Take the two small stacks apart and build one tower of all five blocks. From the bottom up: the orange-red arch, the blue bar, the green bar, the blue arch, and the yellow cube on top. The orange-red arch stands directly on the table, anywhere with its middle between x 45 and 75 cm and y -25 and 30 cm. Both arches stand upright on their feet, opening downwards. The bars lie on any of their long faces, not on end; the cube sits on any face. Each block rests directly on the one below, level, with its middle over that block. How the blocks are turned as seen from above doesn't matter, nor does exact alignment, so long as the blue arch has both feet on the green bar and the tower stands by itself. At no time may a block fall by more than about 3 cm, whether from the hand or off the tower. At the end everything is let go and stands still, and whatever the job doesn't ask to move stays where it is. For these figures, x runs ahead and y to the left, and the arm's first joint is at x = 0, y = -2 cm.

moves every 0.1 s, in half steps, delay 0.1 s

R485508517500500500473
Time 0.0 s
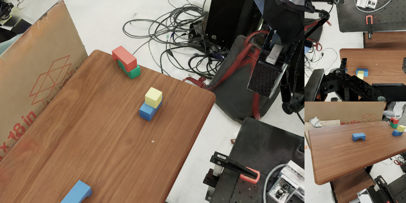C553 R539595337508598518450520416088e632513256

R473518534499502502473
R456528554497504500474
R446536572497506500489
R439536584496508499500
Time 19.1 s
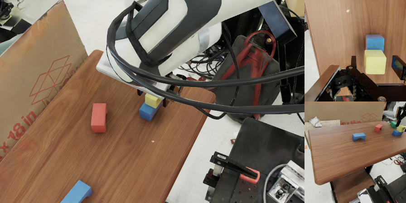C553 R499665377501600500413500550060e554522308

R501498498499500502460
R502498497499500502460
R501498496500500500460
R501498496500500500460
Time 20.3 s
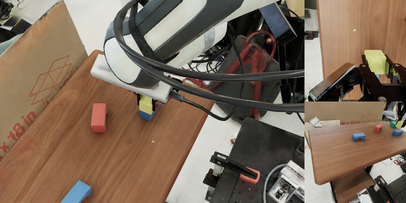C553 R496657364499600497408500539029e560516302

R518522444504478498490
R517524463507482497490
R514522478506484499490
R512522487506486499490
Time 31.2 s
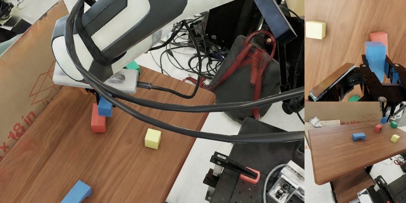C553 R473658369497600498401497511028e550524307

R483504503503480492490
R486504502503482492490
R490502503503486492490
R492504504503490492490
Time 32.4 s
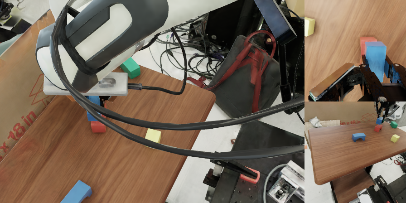C553 R468660368498600499400498499028e546528308

R503498502
hold
hold
hold
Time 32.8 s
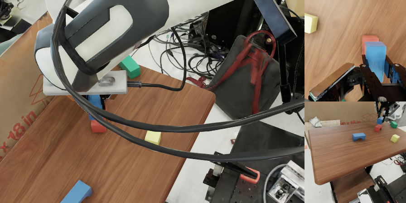C553 R468659369500600499400500498028e546528308

hold
hold
hold
hold
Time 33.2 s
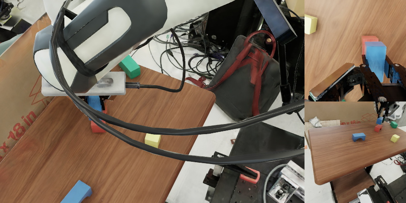C553 R468660369501600499400501499028e546528308

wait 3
R501510498
R501522498499496502490
R501528498
R500528500
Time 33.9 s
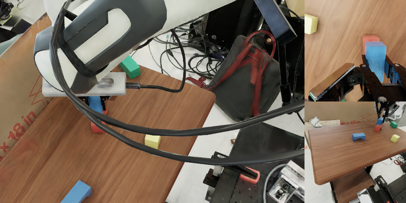C553 R469661369502600499400502499028e545529308

R496522502
R493514503
R493508503501496506490
R492504501501496506490
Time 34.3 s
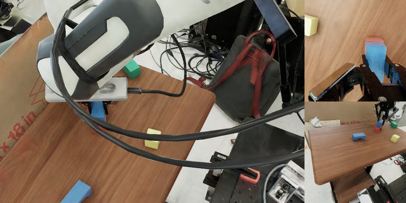C553 R469664369502600499400502499028e545530308

R493504503
R494504501
R494504501
R496504499
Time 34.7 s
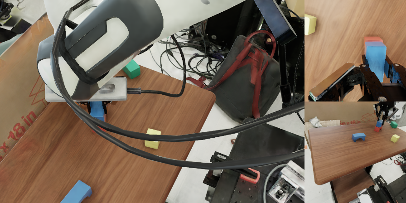C553 R469664369501600500400501499028e544530308

R498504496
R501504496
R501502496
R502502497
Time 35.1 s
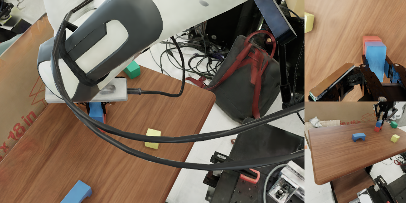C553 R468664369500600500400500497028e544530309

R504502495497502500532
R504502495497502500532
R504502495497502500532
R501500496500502500523
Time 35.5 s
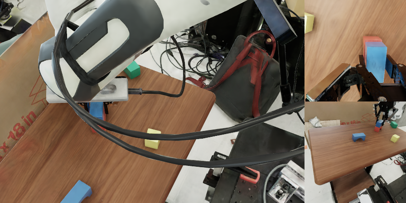C553 R469665369500600499400500497049e544530309

R498476499500500500511
R498454499
R508430523500492500500
R519412546500482500500
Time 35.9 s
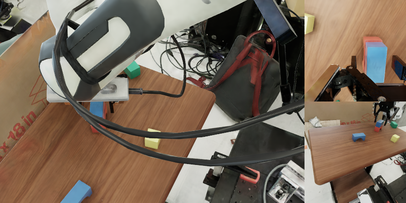C553 R468663369499600500400499497060e546529309

R534428572500474497500
R543450590500470497500
R544476596501470496500
R541498597501466496500
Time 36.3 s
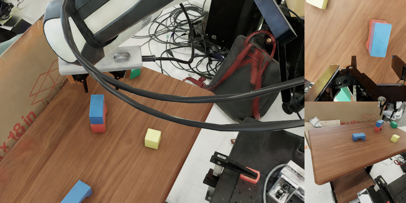C553 R473654380498600499401498483060e550527312

R534510593501464496500
R528518592501464496500
R523524588502464494500
R519524580502466494500
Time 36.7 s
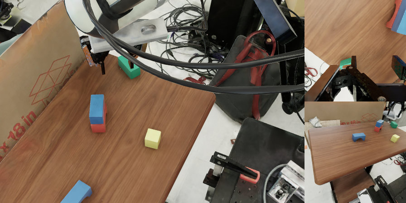C553 R480655393497600499406497466060e552529318

R512522568502470494500
R509516556502474494500
R508514547500476493500
R506510539501478491500
